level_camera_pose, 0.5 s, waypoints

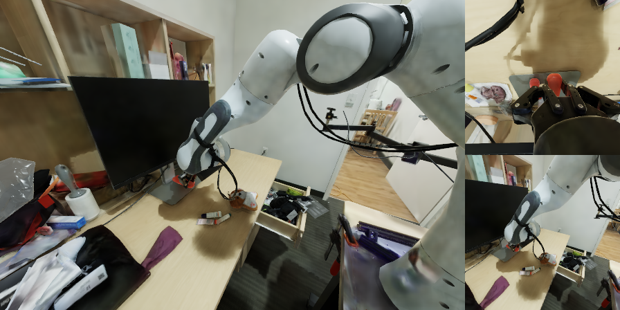R -191 453 578, -30 94 17, -52 -1 -85, 36. Camera 520, 2 45 89, 100 -4 0
R452613395470594517448499415036

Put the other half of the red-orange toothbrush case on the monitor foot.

R440620395473594520442500418000
